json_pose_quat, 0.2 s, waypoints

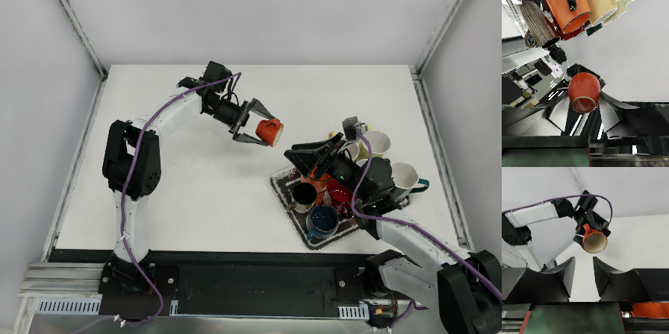R 263 -89 236, 63 76 14, 71 -49 -51, 40. L 328 -28 219, -30 -89 -34, 78 -43 45, 61. Camera -182 -6 940, 49 3 -87, 2 -100 -2
{"right": {"position": [0.263, -0.089, 0.236], "rotation": [0.494, -0.646, -0.111, -0.572], "gripper": 0.040}, "left": {"position": [0.328, -0.028, 0.219], "rotation": [0.442, 0.763, 0.298, -0.366], "gripper": 0.061}}

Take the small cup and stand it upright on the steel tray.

{"right": {"position": [0.261, -0.087, 0.240], "rotation": [0.498, -0.642, -0.114, -0.572]}, "left": {"position": [0.322, -0.030, 0.226], "rotation": [0.454, 0.758, 0.278, -0.377], "gripper": 0.019}}
